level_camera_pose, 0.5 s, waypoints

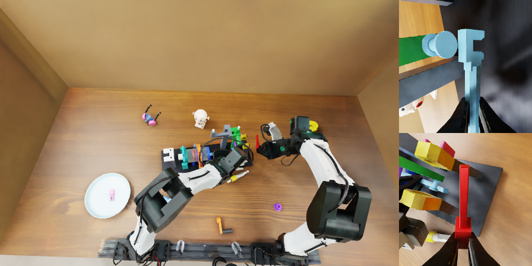R 249 776 351, -54 80 26, 81 42 41, 11. L 92 844 361, 4 72 69, -4 70 -72, 11. Camera 895, 0 87 49, 100 0 0
R562694338446580526581542541011 L523711340504572569496570428011

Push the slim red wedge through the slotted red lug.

R562694338446580526581542541000 L522711340504573569498569427000
